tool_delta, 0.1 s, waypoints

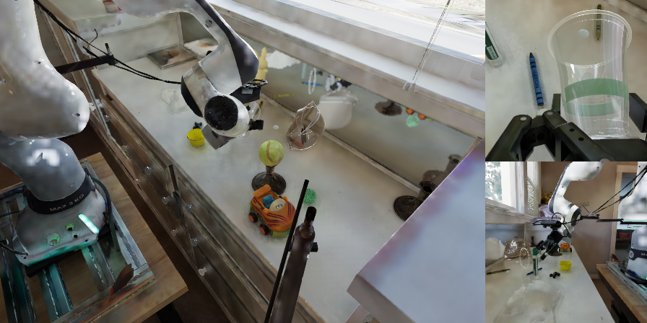R 2 542 744, 13 63 76, 99 -1 -16, 69. Camera 587, 0 69 73, 100 0 0

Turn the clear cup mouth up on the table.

R502486501501515500501
